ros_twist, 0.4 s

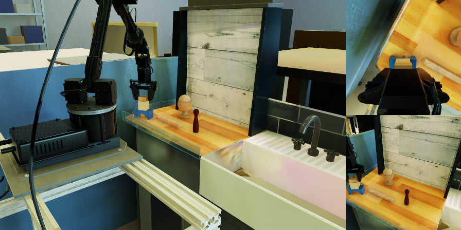R 283 270 75, 2 1 -100, 54 -84 0, 46. Camera -203 -542 324, 57 76 -32, 80 -60 0

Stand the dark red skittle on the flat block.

twist: {linear: {x: 0.000, y: -0.028, z: 0.085}, angular: {x: -0.05, y: 0.03, z: -0.09}}
gripper: {position: 0.047}
